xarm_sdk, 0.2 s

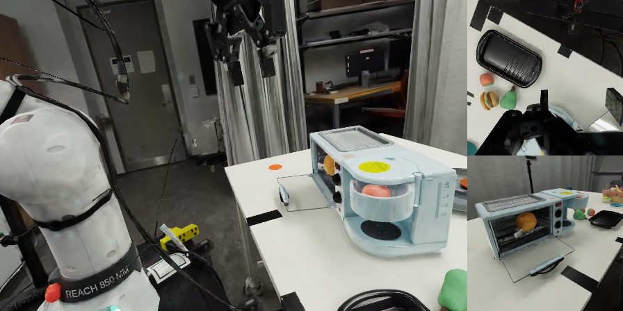R 281 -110 451, 1 -11 -99, -22 97 -11, 64. Camera 78 -446 465, 39 87 -31, 88 -45 -16
arm.set_servo_cartesian([280.6, -109.9, 451.3, -173.8, -1.0, -167.4])
arm.set_gripper_position(618)

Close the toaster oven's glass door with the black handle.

arm.set_servo_cartesian([318.5, -53.0, 405.6, -173.6, 0.2, -172.8])
arm.set_gripper_position(217)
